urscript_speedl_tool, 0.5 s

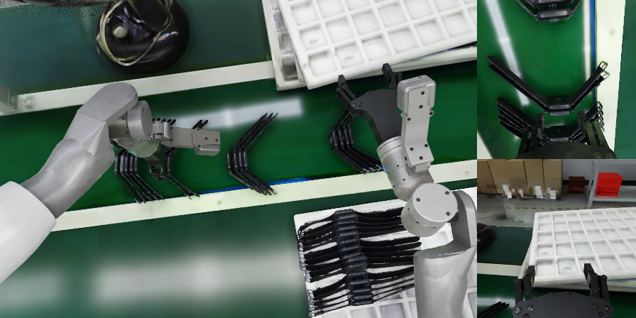R 171 644 299, -22 23 95, 97 -1 23, 72. L -216 794 191, 1 100 0, 4 0 -100, 49. Camera 863, -7 97 23, 100 8 0

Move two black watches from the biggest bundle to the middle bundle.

speedl(in_tool([0.000, 0.000, 0.000, 0.00, 0.00, 0.00]), a=5) # right
rq_move(0) # right
speedl(in_tool([-0.014, -0.002, 0.009, 0.00, 0.00, 0.00]), a=5) # left
rq_move(82) # left
